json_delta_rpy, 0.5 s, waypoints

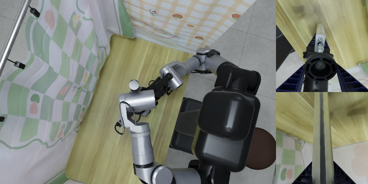R 363 4 207, 36 56 -74, -84 54 0, 30. L 366 8 422, 1 0 -100, 90 -43 1, 59. Camera 346 81 1423, 4 -13 -99, -95 -30 0

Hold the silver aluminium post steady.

{"right": {"position": {"x": -0.1, "y": 0.1, "z": 0.0}, "grip": 0.00}, "left": {"position": {"x": -0.7, "y": -0.9, "z": 10.7}, "rotation": {"roll": 0.1, "pitch": 0.1, "yaw": -0.2}, "grip": 0.18}}
